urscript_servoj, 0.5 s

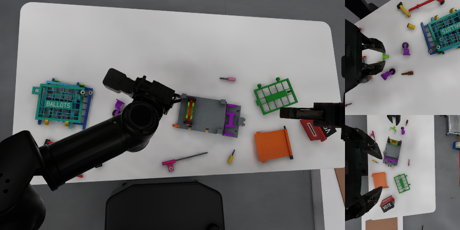R joints -51 -63 46 -113 -156 49 -90, 407 -260 234, 22 -1 -97, -1 -100 1, 96. L joints -63 37 -88 -99 161 -36 73, 443 131 40, 2 -1 -100, 89 -45 3, 33. Camera 300 194 843, 15 -18 -97, -3 -98 18
servoj([-0.8986, -1.1036, 0.7944, -1.9775, -2.7270, 0.8559, -1.5682]) # right
rq_move(0) # right
servoj([-1.0988, 0.6515, -1.5298, -1.7249, 2.8041, -0.6333, 1.2749]) # left
rq_move(167) # left

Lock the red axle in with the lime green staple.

servoj([-1.0753, 0.6331, -1.5406, -1.6784, 2.8014, -0.6115, 1.2424]) # left
